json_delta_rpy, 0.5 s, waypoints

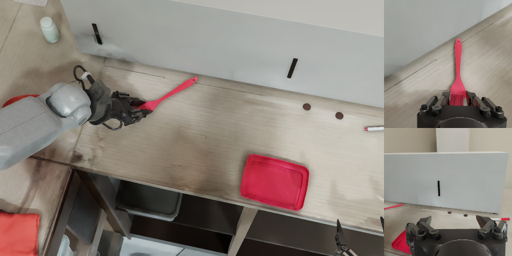R 416 -333 203, 93 26 -26, 27 -96 0, 89. L 667 196 13, 50 -45 -74, -67 -75 0, 32. Camera 121 -44 1170, 40 8 -91, 21 -98 0

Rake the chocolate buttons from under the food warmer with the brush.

{"left": {"position": {"x": 63.3, "y": -22.0, "z": 0.7}, "rotation": {"roll": 0.3, "pitch": 0.3, "yaw": 0.8}, "grip": 0.00}}
